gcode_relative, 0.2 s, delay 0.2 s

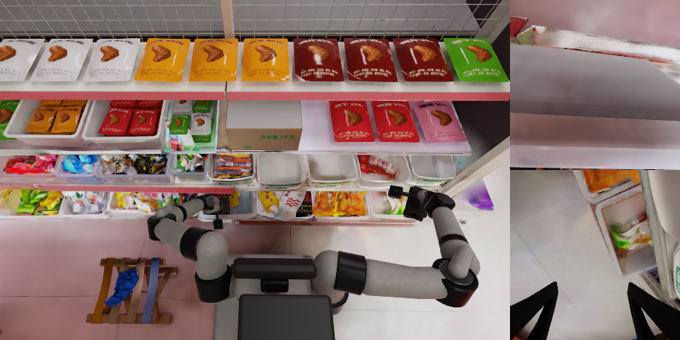R 301 -535 540, 11 -4 -99, 91 -39 12, 69. L 403 238 245, 27 1 -96, -12 99 -2, 65. Camera -106 33 1592, 47 2 -88, 2 -100 -1

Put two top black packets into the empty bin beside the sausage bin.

T1 G91 G1 X0.0 Y0.0 Z0.0 A0.0 B0.0 C0.0 S69.6
T2 G91 G1 X0.0 Y0.2 Z-0.9 A0.0 B0.0 C0.0 S24.6
